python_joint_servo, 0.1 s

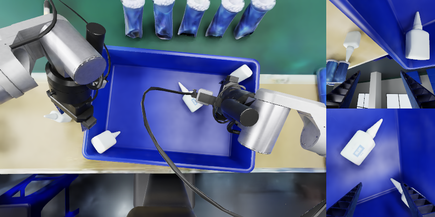R joints -78 -74 79 -123 -64 66 -91, 390 -206 106, 32 8 -94, 93 -22 30, 82. L joints -106 56 -104 -85 115 102 81, 297 274 190, -44 36 -82, -63 -78 0, 85. Camera 300 -1 700, 6 -1 -100, 0 -100 1
right.servo_j([-1.365, -1.283, 1.383, -2.141, -1.114, 1.150, -1.595])
right.gripper.move(0.082)
left.servo_j([-1.854, 0.969, -1.817, -1.487, 2.004, 1.782, 1.414])
left.gripper.move(0.085)

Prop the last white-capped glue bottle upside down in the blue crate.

right.servo_j([-1.276, -1.326, 1.335, -2.195, -1.059, 1.076, -1.457])
right.gripper.move(0.083)
left.servo_j([-1.827, 1.004, -1.832, -1.424, 1.980, 1.774, 1.480])
